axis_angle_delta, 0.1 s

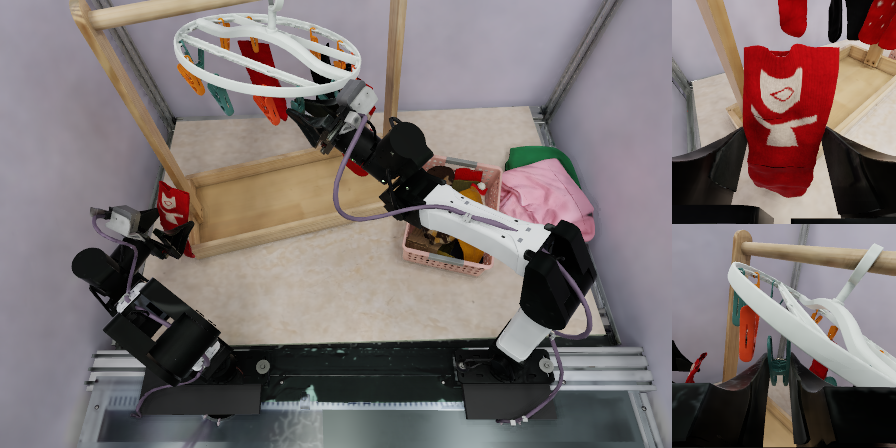R 348 104 447, 47 78 40, 80 -57 17, 20. L 279 403 201, 90 -44 0, -44 -90 0, 80. Camera -158 16 955, 48 4 -88, 0 -100 -4

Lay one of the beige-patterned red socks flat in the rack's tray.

right gripper: 0.0
left position: 2.9 -2.1 -1.9; rotation: 0.05 0.96 -0.27 3.5; gripper: 6.9
